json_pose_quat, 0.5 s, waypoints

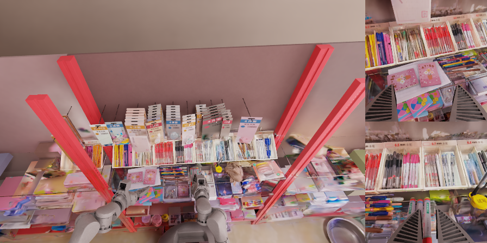R 541 -56 299, 84 -3 -54, -4 -100 -1, 28. L 460 301 377, 72 -20 -67, -27 -96 0, 118. Camera -50 49 1421, 69 -2 -72, -5 -100 -2
{"right": {"position": [0.541, -0.056, 0.299], "rotation": [0.007, 0.876, -0.020, 0.482], "gripper": 0.028}, "left": {"position": [0.460, 0.301, 0.377], "rotation": [0.053, 0.905, -0.124, 0.403], "gripper": 0.118}}

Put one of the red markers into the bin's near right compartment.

{"right": {"position": [0.550, -0.063, 0.279], "rotation": [0.012, 0.875, -0.024, 0.483]}, "left": {"position": [0.461, 0.301, 0.378], "rotation": [0.050, 0.907, -0.119, 0.402], "gripper": 0.119}}
